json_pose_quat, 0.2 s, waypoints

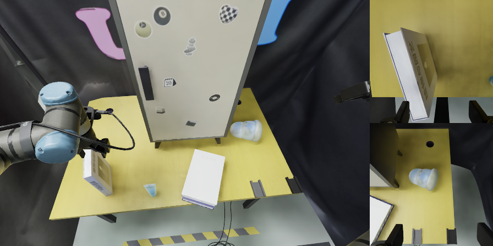R 380 -436 573, 47 0 -88, 1 -100 0, 88. L 425 361 309, 0 10 -100, -4 -99 -10, 73. Camera 76 49 915, 61 -6 -79, -10 -100 0
{"right": {"position": [0.380, -0.436, 0.573], "rotation": [0.000, 0.970, 0.006, 0.242], "gripper": 0.088}, "left": {"position": [0.425, 0.361, 0.309], "rotation": [0.049, -0.999, 0.018, 0.002], "gripper": 0.073}}

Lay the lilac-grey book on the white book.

{"left": {"position": [0.439, 0.401, 0.313], "rotation": [0.013, -0.997, -0.071, 0.002]}}
